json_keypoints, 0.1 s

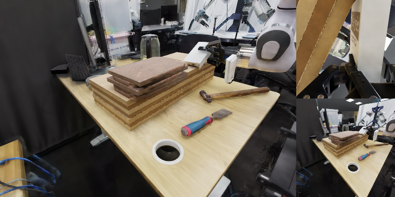R 594 -144 185, 98 21 0, -9 43 90, 43. Camera 164 513 357, 70 -51 -50, -61 -79 -4
{"arm": {"points": [476.4, -168.4, 185.1, 596.6, -157.0, 156.6, 591.0, -130.0, 212.8]}}

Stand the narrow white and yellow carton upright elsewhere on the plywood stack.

{"arm": {"points": [476.4, -168.1, 184.9, 595.7, -152.4, 155.4, 591.3, -131.9, 213.7]}}
